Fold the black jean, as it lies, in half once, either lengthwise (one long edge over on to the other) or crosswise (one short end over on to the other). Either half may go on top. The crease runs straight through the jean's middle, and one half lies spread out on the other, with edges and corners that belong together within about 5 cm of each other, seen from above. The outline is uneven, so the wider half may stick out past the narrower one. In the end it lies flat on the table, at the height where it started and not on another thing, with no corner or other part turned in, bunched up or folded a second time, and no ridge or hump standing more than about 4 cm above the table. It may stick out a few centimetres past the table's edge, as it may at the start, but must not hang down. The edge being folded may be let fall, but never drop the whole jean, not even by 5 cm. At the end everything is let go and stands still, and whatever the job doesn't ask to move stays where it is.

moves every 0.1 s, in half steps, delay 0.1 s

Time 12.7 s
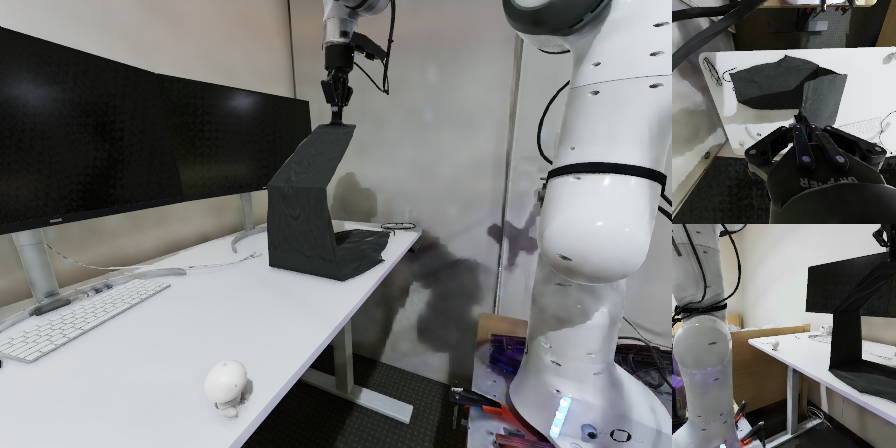C514 R500476447492599506449501414009e581450361

R498516574
R498520577
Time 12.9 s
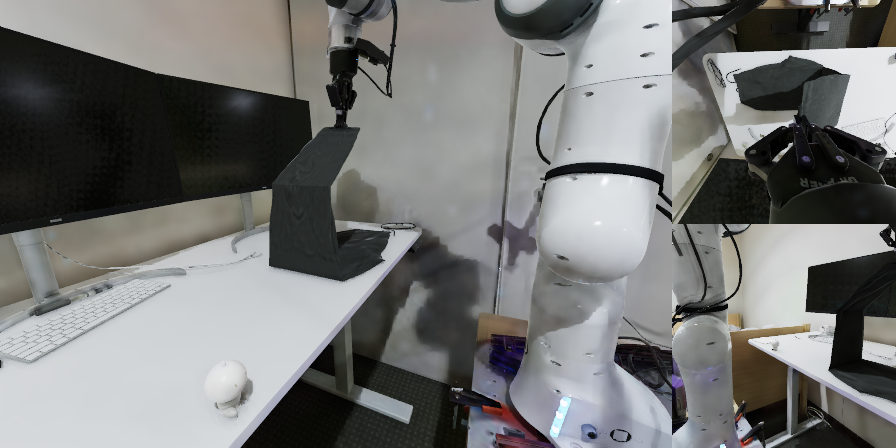C514 R504478454492600505449500414009e580450363

R498524579498500501492
R501530587
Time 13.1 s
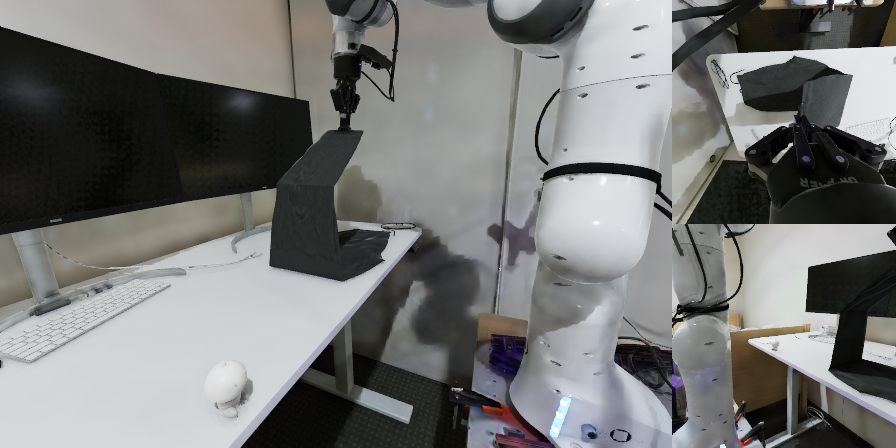C514 R506479457493600505448500414009e579451365

R495526576
R495532579501502502492
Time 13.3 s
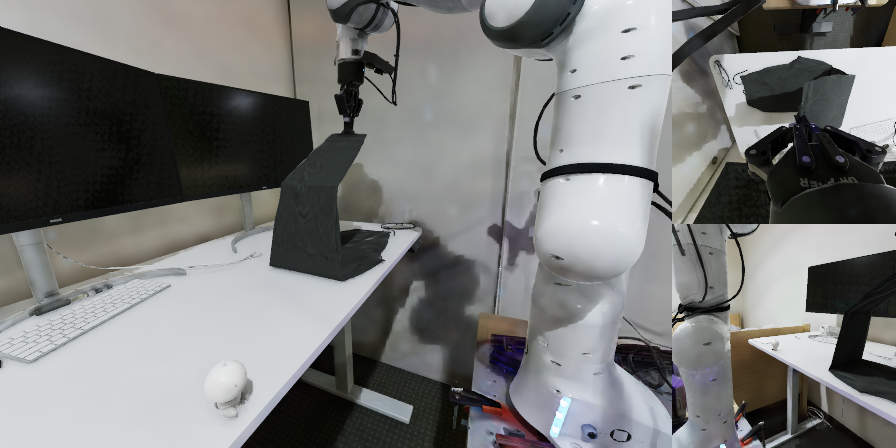C514 R510482463493600504448500415009e578451367

R495536579
R500542585501502502492
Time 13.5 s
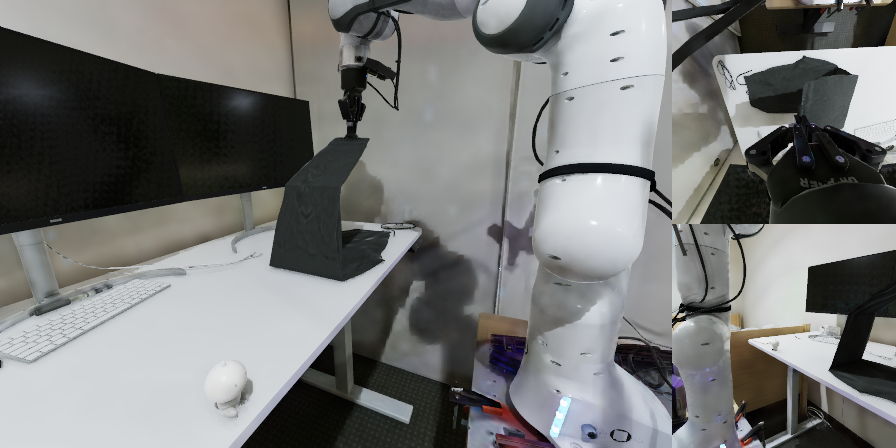C514 R511484467493600504448500415009e578452369

R493534573
R493542573
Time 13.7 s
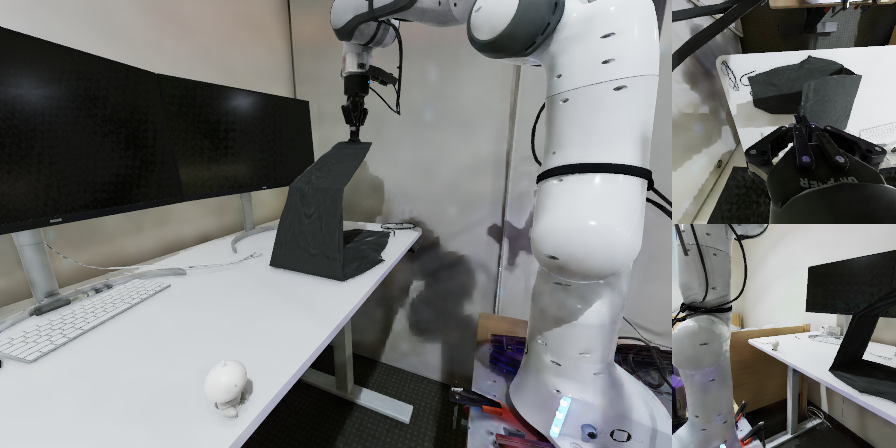C514 R515487473494600504447501415009e577453371

R492548576500502503492
R496556581
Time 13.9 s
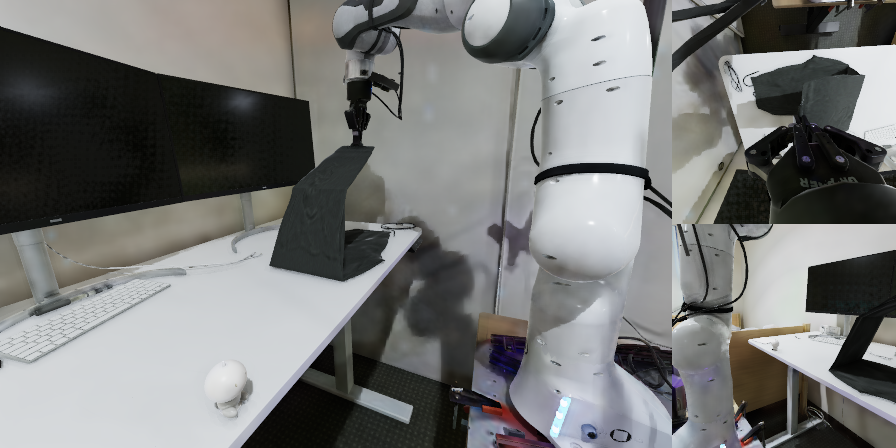C514 R517490477495600504447501415009e576453373

R490548570
R492554569
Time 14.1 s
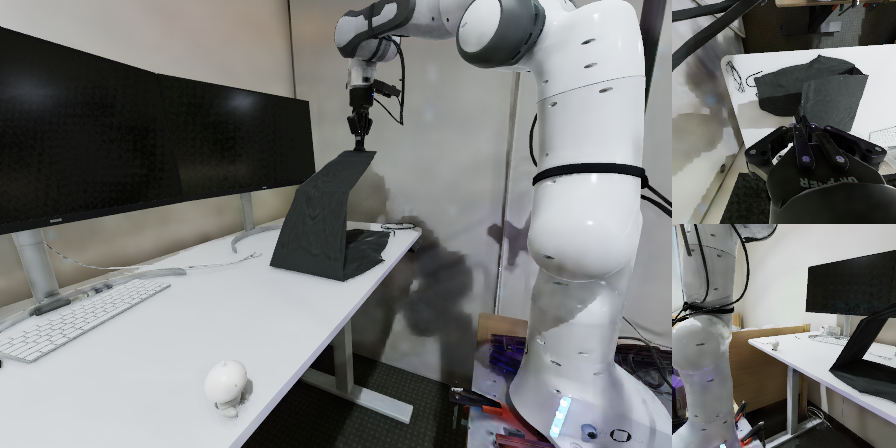C514 R519494481495600504447500415009e575454375

R490560567500502503492
R493568570
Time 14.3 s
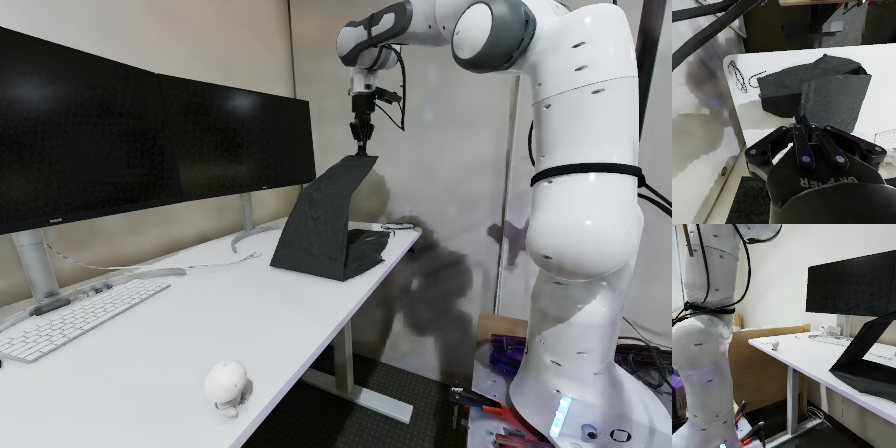C514 R521498485495600503446500416009e575455377

R488560561
R489568559500502503492
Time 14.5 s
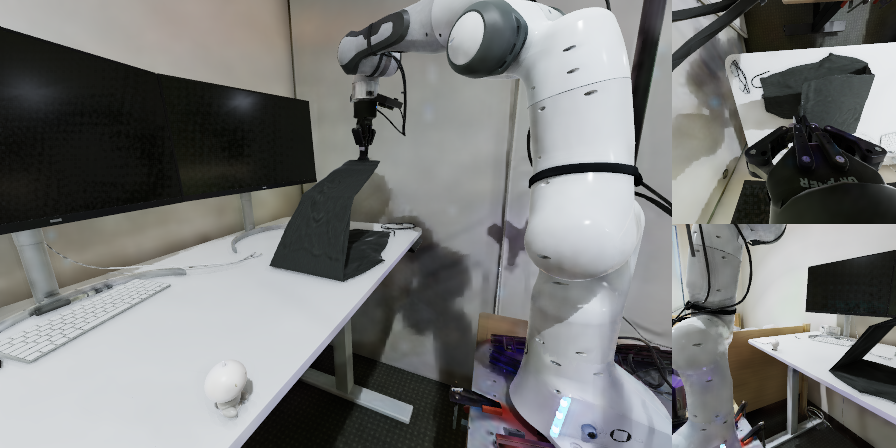C514 R522501488496600503446500416009e574456379

R490574557
R491582559500502503492
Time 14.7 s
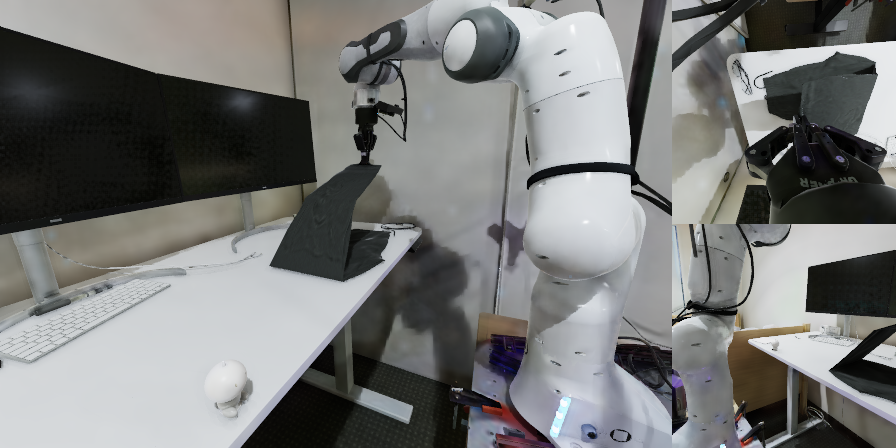C514 R524506493496600503446501416009e573457382

R489570550
R488574549500502503492
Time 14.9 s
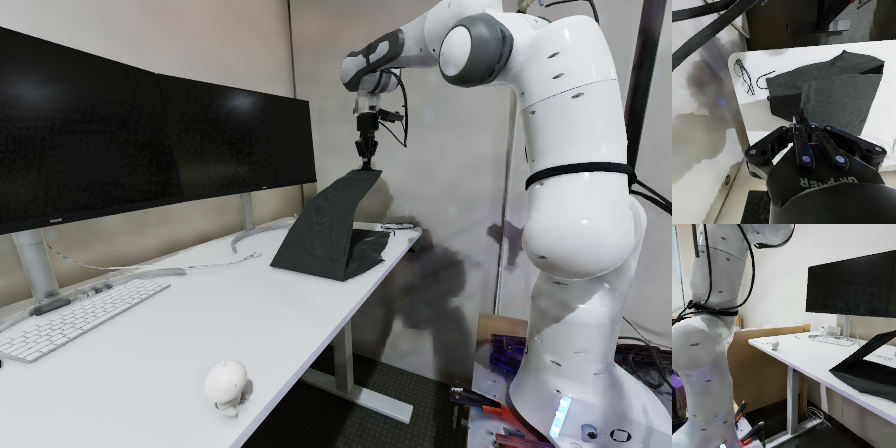C514 R526512496497600503446501416009e572459384

R488578549
R489588550500502503492
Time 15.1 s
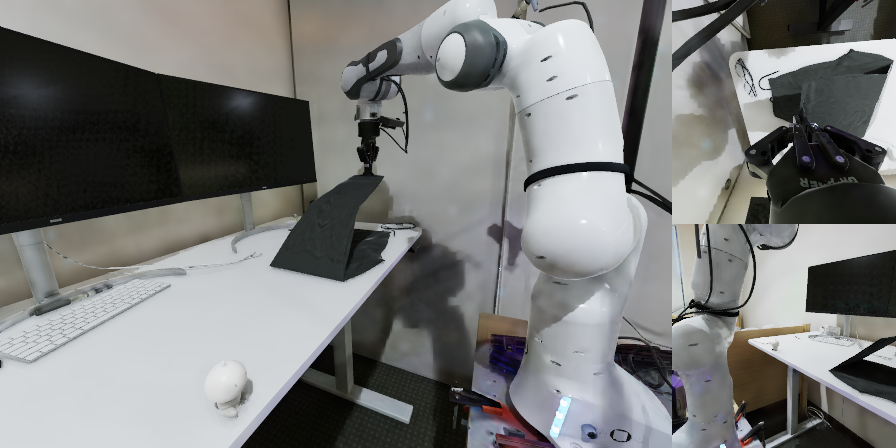C514 R527516499497600503446501416009e572460385

R487576544
R487582541497504503492
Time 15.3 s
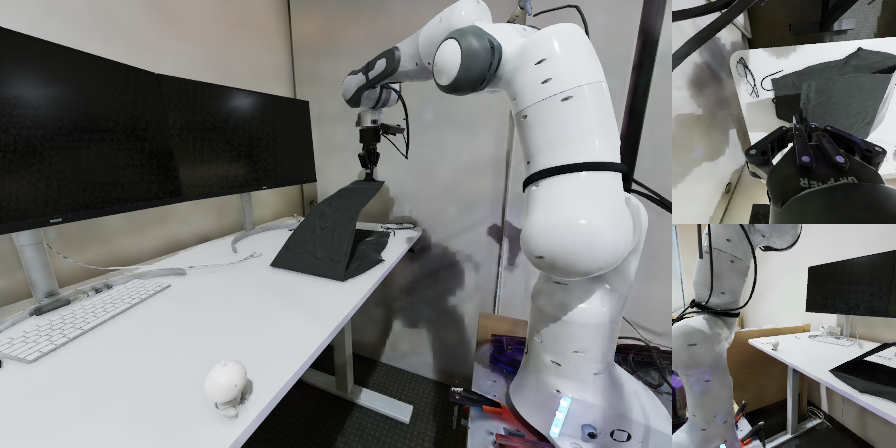C514 R529522502498600503445501416009e571461387

R486586540
R486594543
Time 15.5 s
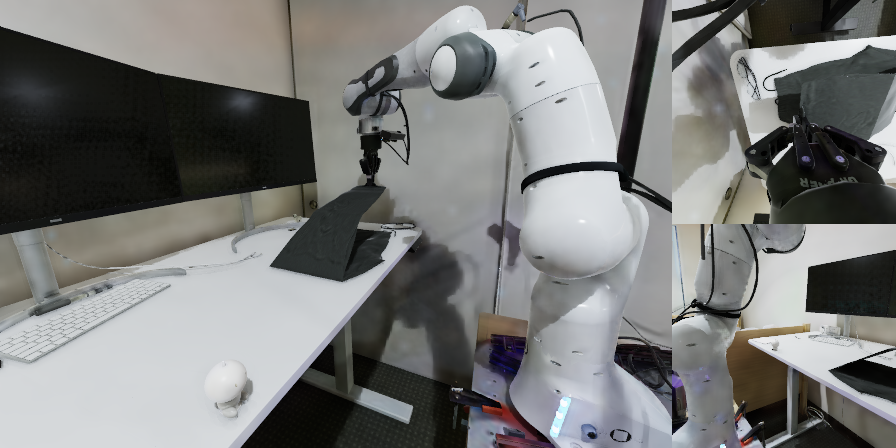C514 R530527504498600502445501417009e571462389

R484580537
R483586532498502501492
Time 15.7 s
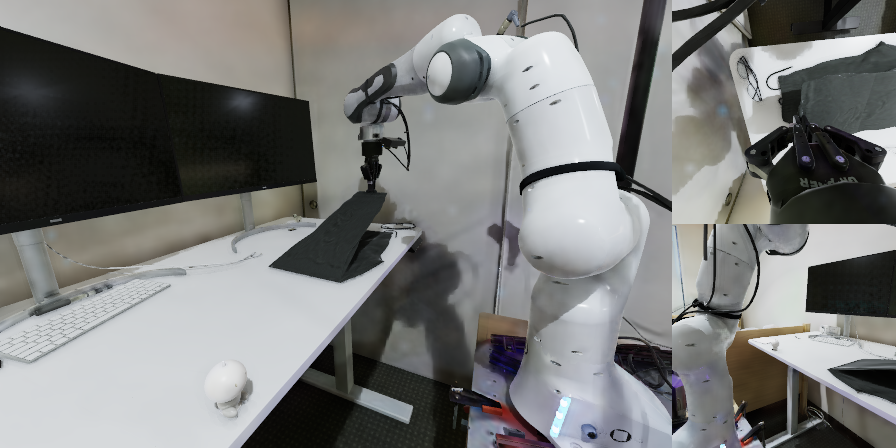C514 R531533506498600501444500417008e570464391

R486588537
R484598534
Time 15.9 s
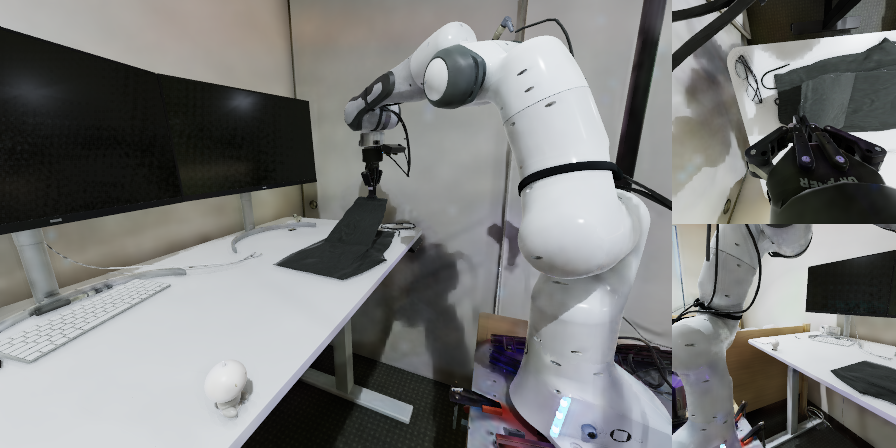C514 R532538508499600501444500417008e569465393

R479588528
R474594522497500503492
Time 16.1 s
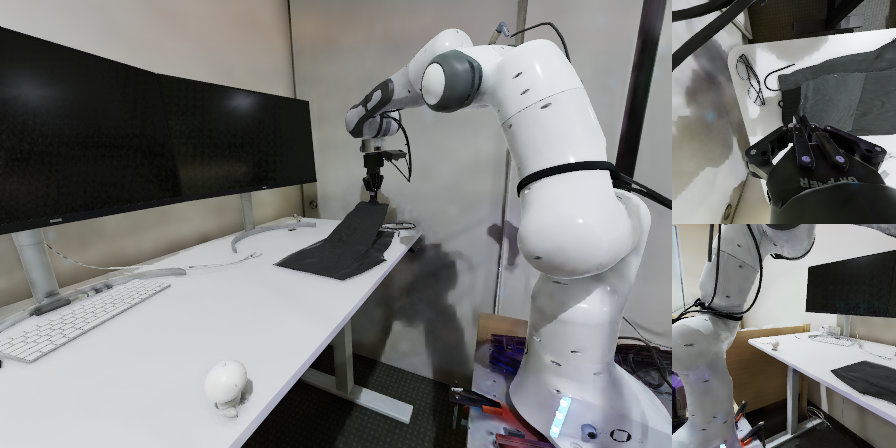C514 R534543510500600502444501417008e569466395

R470594517
R469594515
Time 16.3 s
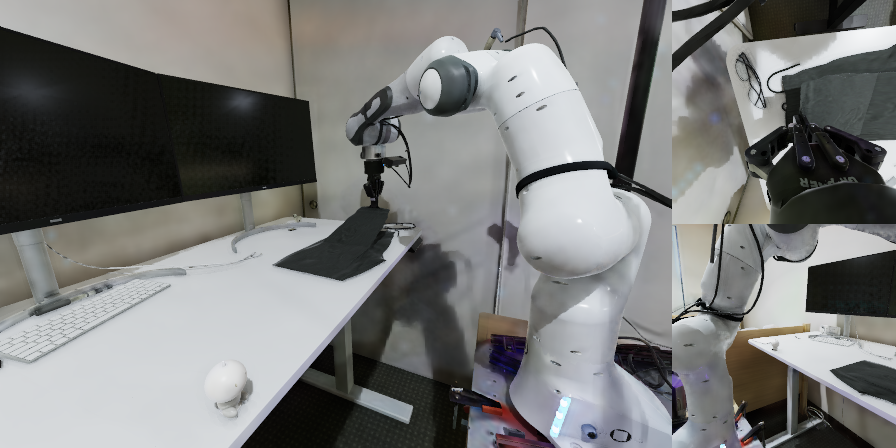C514 R535549512501600501444501417008e568468396

R469588513498500504492
R468570511
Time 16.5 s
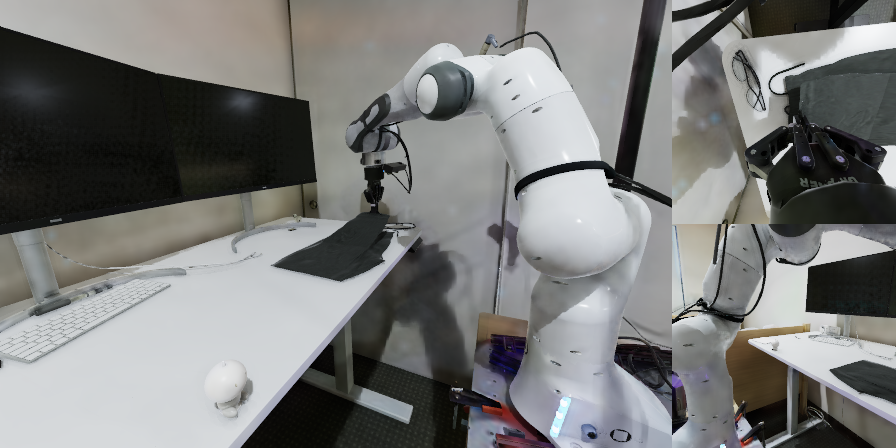C514 R535555512501600501444501417008e567469398

R467558507
R465550505
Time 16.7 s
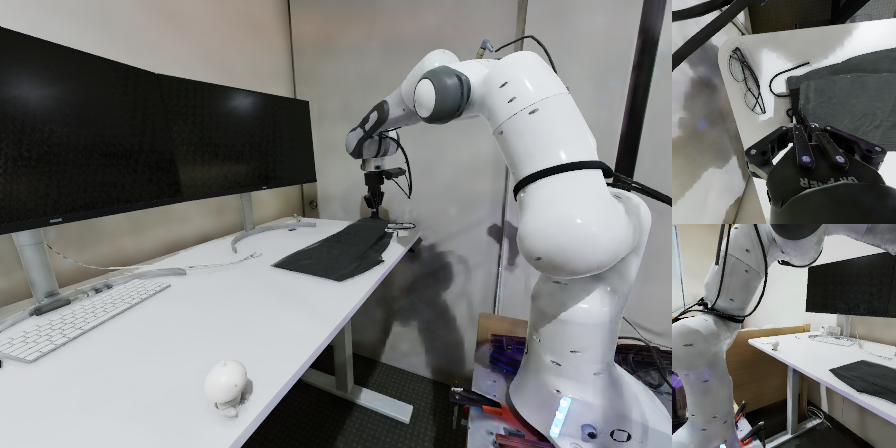C514 R535559513502600500444502417008e566471399

R465546505499502506492
R464544504499502506492
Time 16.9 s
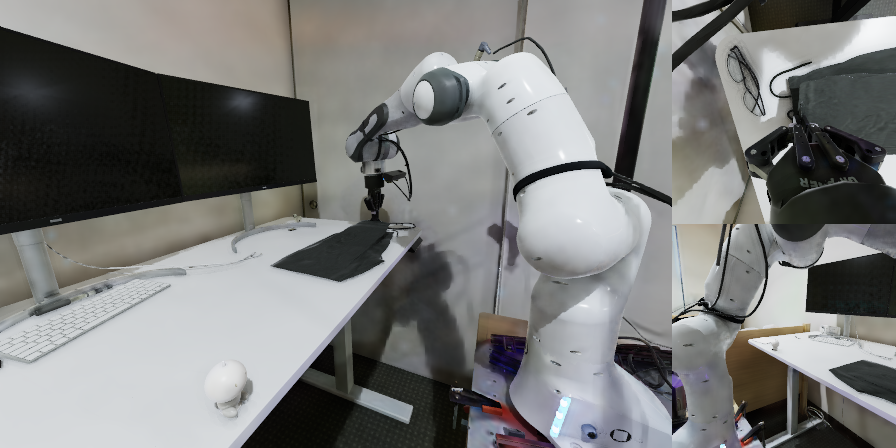C514 R535562513502600501444502417008e566471399

R463542505498502507492
R463540505498500507492
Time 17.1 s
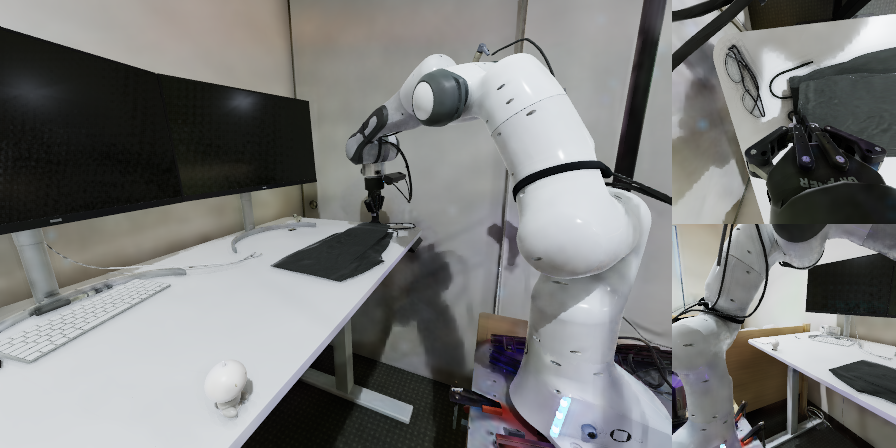C514 R536563513502600500444502417008e566472400

R464540506498500507492
R464540506
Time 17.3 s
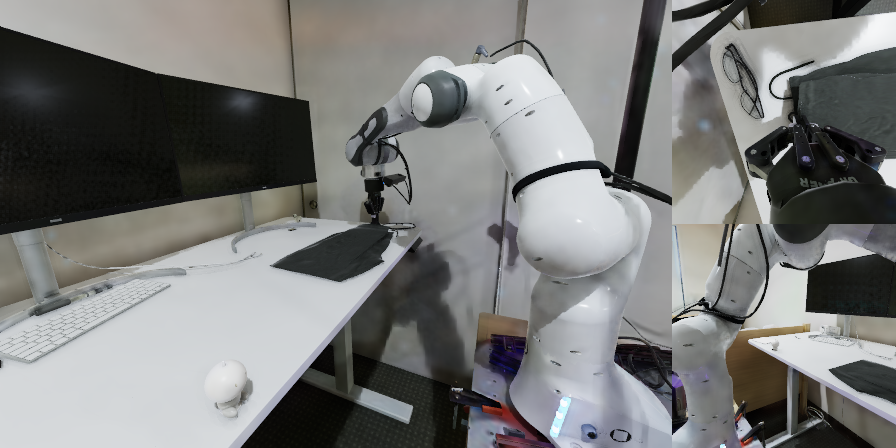C514 R535564513503600500444502417008e566472400

R464534506499502506492
R465528505499502506492
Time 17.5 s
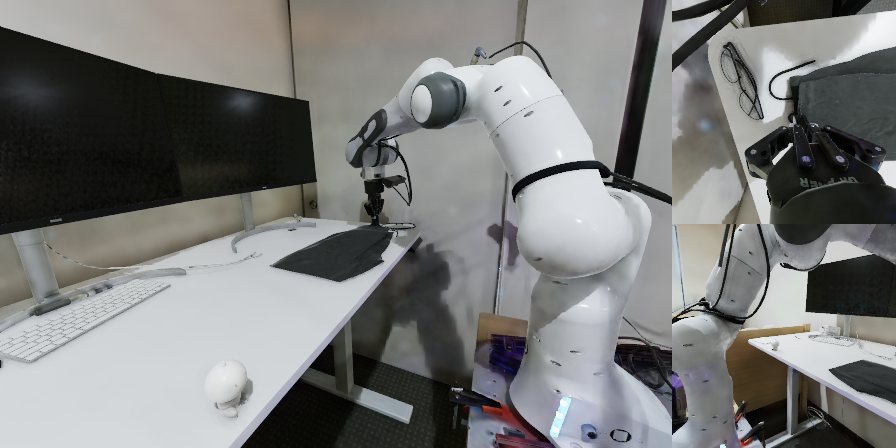C514 R535566513503600500444501417008e565472401

R465522505499502506492
R465520505499502506492
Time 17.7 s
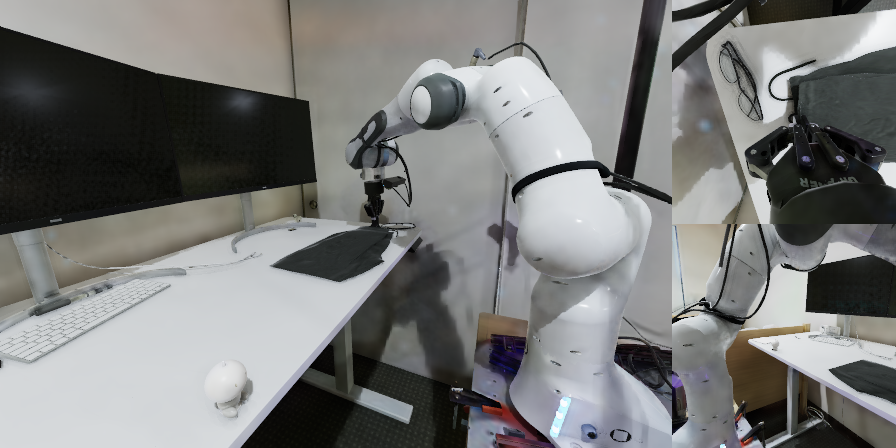C514 R535567513503600500444501417008e565473401

R464518506501502507492
R465518505501502507492
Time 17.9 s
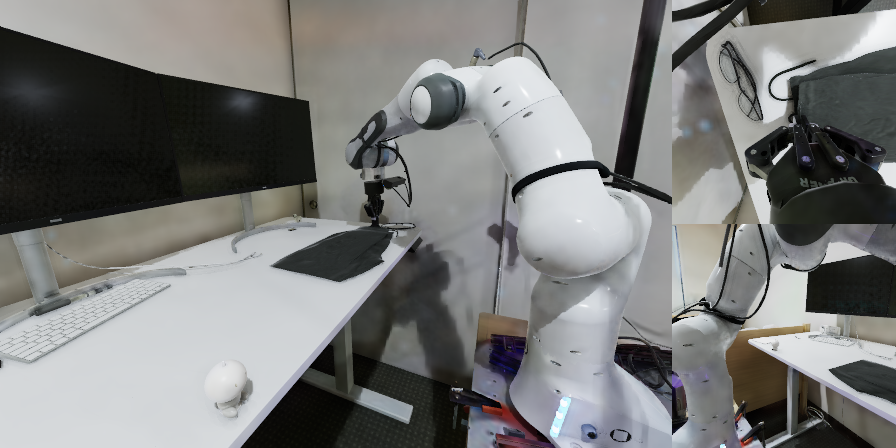C514 R535567513503600500444501417008e565473401

R468516505
R479512506
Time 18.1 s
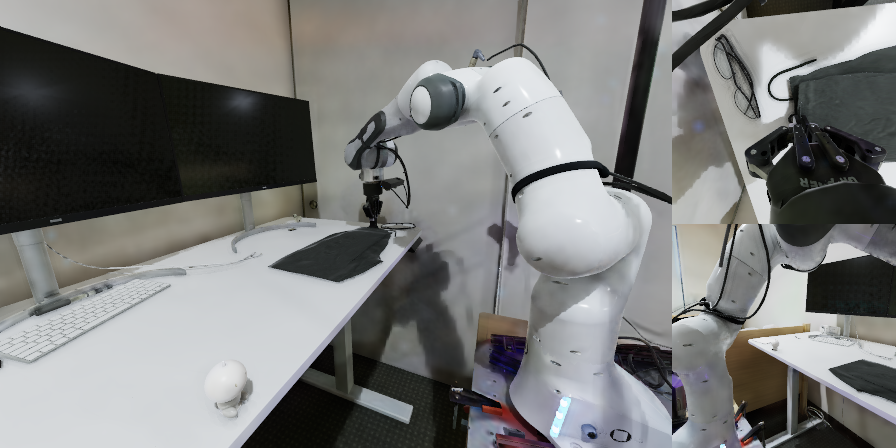C514 R533568513501600500445500417008e565473401

R489506506
R495500507
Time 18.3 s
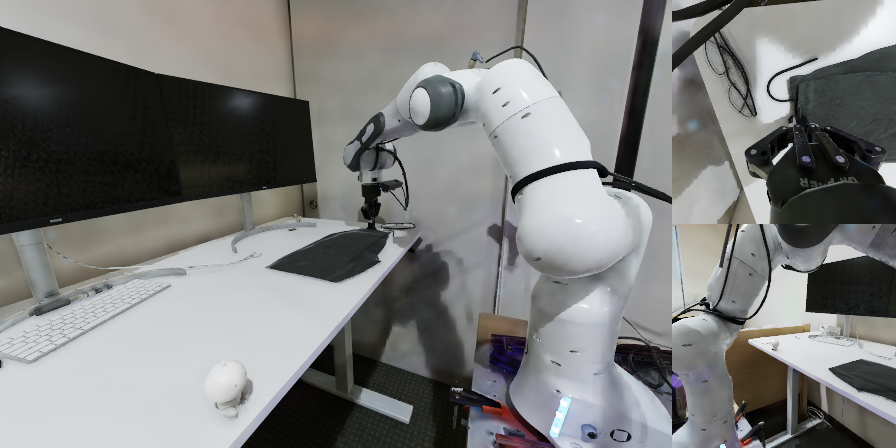C514 R531570513500600500445500417008e565474402

R498496507
R498496507
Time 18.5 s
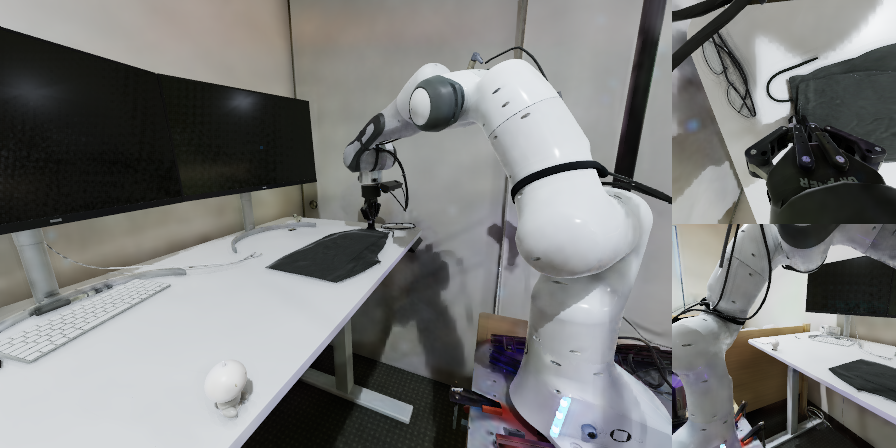C514 R531570513500600499444499417008e565474402

R499496506
R501498504
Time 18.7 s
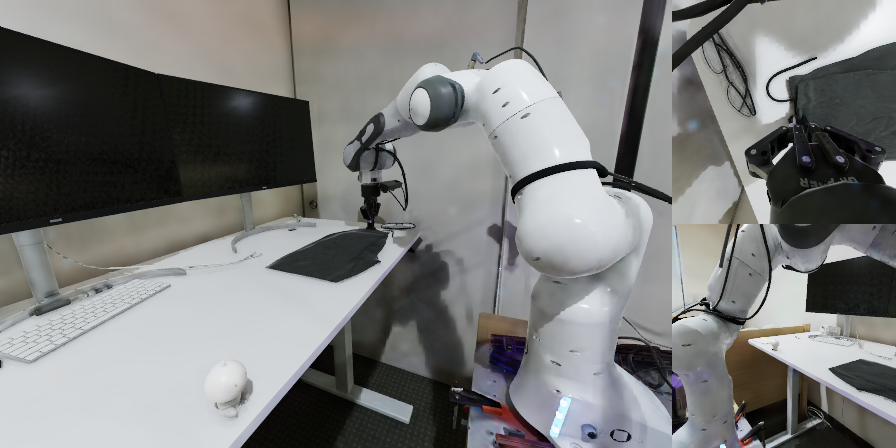C514 R531570513499600500443499418008e565474402

R503500503
R504500502
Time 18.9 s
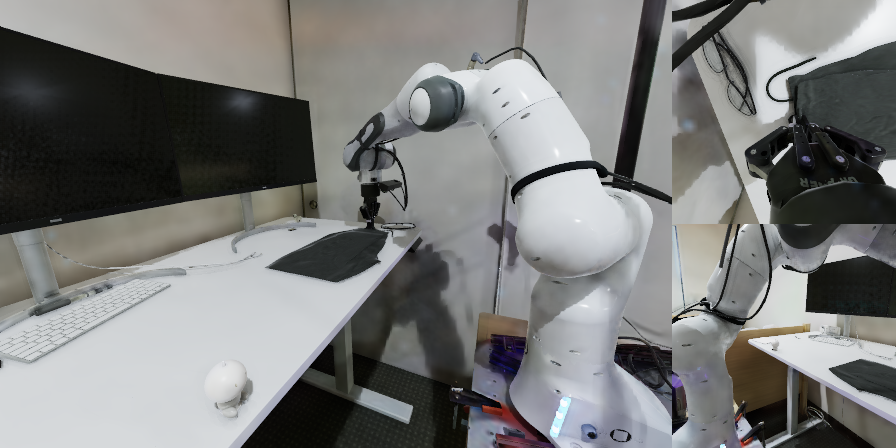C514 R531569514499600500443500418008e565474402

R504500502
R504500502
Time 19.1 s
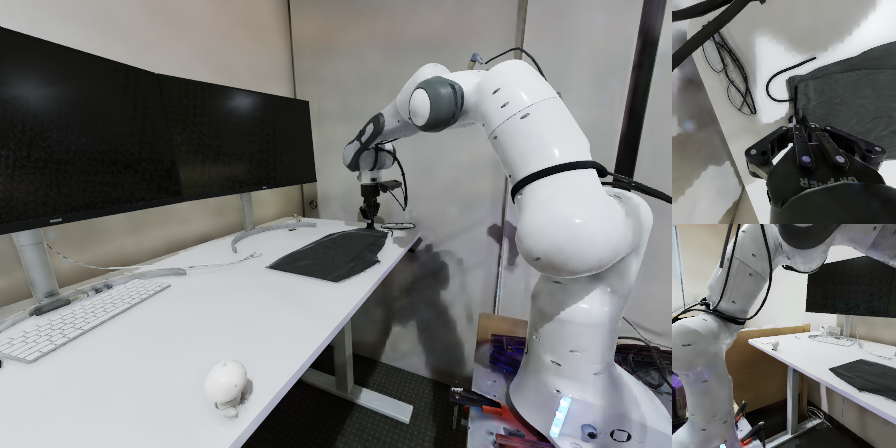C514 R530569514499600500443500418008e565474402

R506500501
R504500499
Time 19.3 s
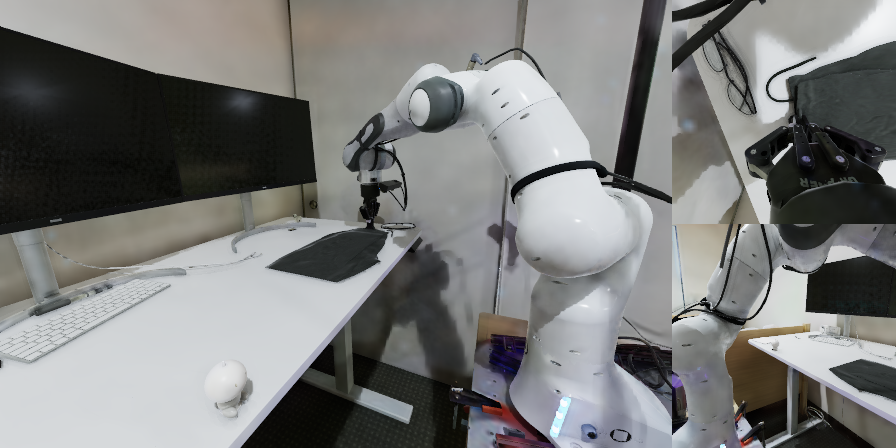C514 R530570514499600500443500418008e565474402

R504500499
R504498499
R504500499
R504500499499498498531
